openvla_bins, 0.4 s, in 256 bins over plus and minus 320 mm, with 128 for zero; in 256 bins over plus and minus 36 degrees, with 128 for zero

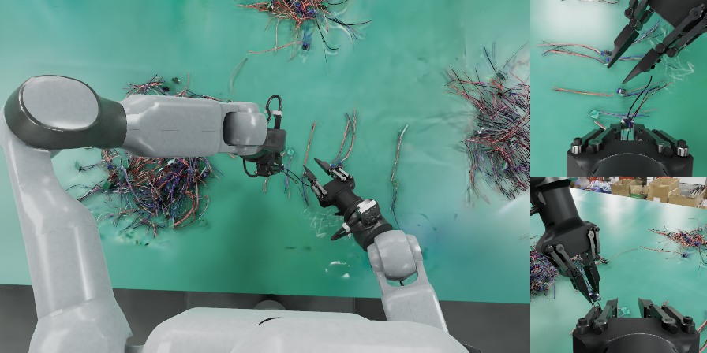R 108 -27 1140, -48 -58 66, 82 -55 11, 31. L 35 -23 1169, 31 22 92, -14 97 -19, 17. Camera 1244, 0 -19 -98

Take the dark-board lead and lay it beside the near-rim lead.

112 134 129 119 127 81 90 128 128 128 128 128 128 0
